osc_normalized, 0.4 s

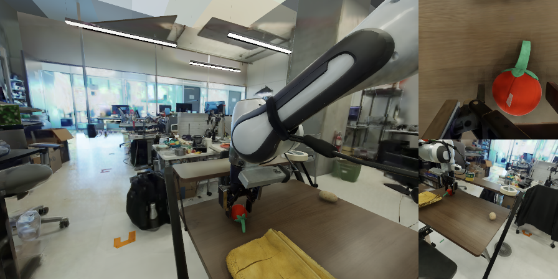R 729 207 27, 4 0 -100, -1 100 0, 72. Camera 361 478 340, 90 -39 -18, -40 -92 3

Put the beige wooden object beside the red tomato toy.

[-0.006, -0.014, 0.181, 0.000, 0.000, 0.000, -0.62]
